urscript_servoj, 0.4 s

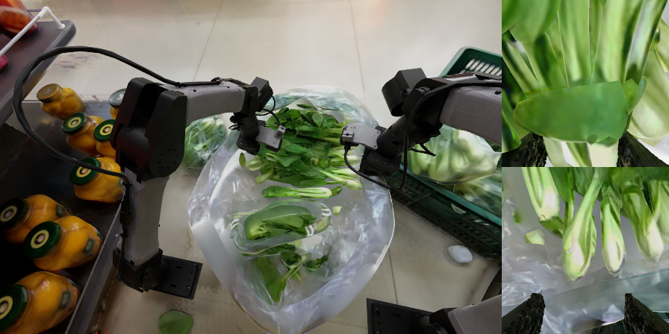R joints 15 108 80 -58 -8 -61, 342 -185 191, 2 15 -99, 97 -25 -2, 54. L joints -22 134 98 -50 2 76, 418 127 98, 4 -6 -100, -99 14 -5, 43. Camera 50 7 690, 44 18 -88, 18 -98 -11
servoj([0.2579, 1.8802, 1.3878, -1.0139, -0.1476, -1.0694]) # right
rq_move(108) # right
servoj([-0.3789, 2.3394, 1.7128, -0.8784, 0.0344, 1.3221]) # left
rq_move(137) # left

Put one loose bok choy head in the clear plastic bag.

servoj([-0.3888, 2.2382, 1.7751, -1.0752, 0.0371, 1.2896]) # left
rq_move(155) # left
